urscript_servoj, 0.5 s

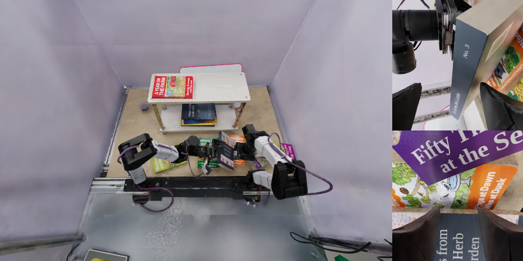R joints 9 67 35 -55 -3 103, 167 -236 49, 3 6 -100, -100 8 -2, 49. L joints -63 100 38 47 28 95, 171 -134 141, -3 -97 -23, -4 23 -97, 77. Camera -176 -3 952, 49 1 -87, 0 -100 -1
servoj([0.1567, 1.1678, 0.6124, -0.9619, -0.0528, 1.7980]) # right
rq_move(113) # right
servoj([-1.0996, 1.7422, 0.6675, 0.8177, 0.4866, 1.6607]) # left
rq_move(31) # left

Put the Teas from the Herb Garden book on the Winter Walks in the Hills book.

servoj([0.1445, 1.1696, 0.6199, -0.9728, -0.0527, 1.7859]) # right
rq_move(112) # right
servoj([-1.0963, 1.7449, 0.6657, 0.8026, 0.4921, 1.6567]) # left
rq_move(32) # left
